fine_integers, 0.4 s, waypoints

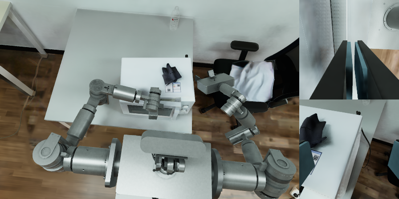R 493 -200 132, 67 35 -66, 41 -91 -6, 79. L 332 54 -10, 6 1 -100, -100 -3 -6, 3. Camera -37 54 1063, 37 2 -93, 10 -100 2
49286,-19960,13170,-26208,-5235,-11586,7896,33163,5419,-1039,-22224,21467,-525,311

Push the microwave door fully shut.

49261,-19651,13155,-26180,-5286,-11592,7954,33898,5229,-1018,-22104,21532,-592,312
